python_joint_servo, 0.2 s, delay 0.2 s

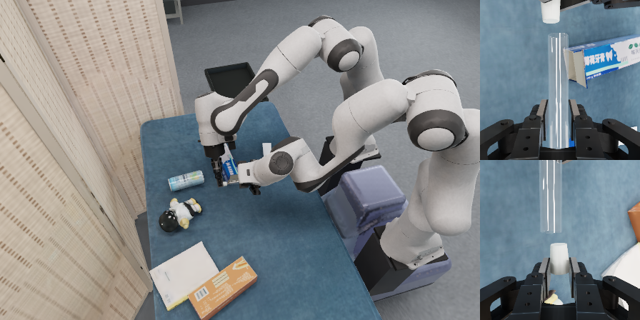R joints 12 27 -5 -107 42 127 119, 618 -76 143, -4 50 -87, 9 86 49, 18. L joints -23 13 -6 -131 -60 157 -17, 506 -57 144, 15 -50 -85, -9 -86 49, 19. Camera 684 656 1116, -13 -64 -76, -98 20 0
right.servo_j([0.205, 0.463, -0.088, -1.871, 0.735, 2.218, 2.078])
right.gripper.move(0.018)
left.servo_j([-0.398, 0.219, -0.112, -2.294, -1.053, 2.733, -0.301])
left.gripper.move(0.019)

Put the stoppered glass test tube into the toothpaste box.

right.servo_j([0.204, 0.456, -0.088, -1.878, 0.737, 2.219, 2.076])
right.gripper.move(0.000)
left.servo_j([-0.398, 0.217, -0.112, -2.297, -1.056, 2.735, -0.297])
left.gripper.move(0.000)
